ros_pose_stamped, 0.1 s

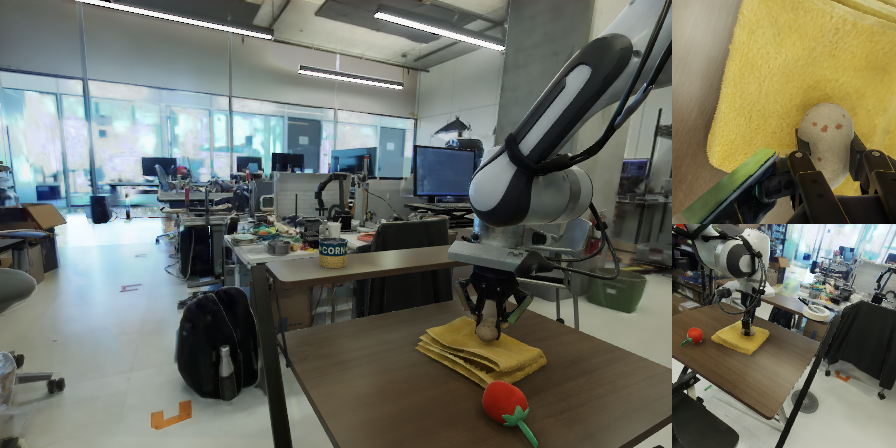R 663 -10 43, -2 1 -100, 86 51 -1, 30. Camera 237 499 341, 91 -39 -17, -39 -92 3
pose: {position: {x: 0.6635, y: -0.0104, z: 0.0425}, orientation: {x: -0.497, y: -0.867, z: 0.001, w: 0.011}}
gripper: {position: 0.0297}

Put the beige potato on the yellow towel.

pose: {position: {x: 0.6718, y: -0.0110, z: 0.0401}, orientation: {x: -0.509, y: -0.861, z: 0.002, w: 0.001}}
gripper: {position: 0.0003}
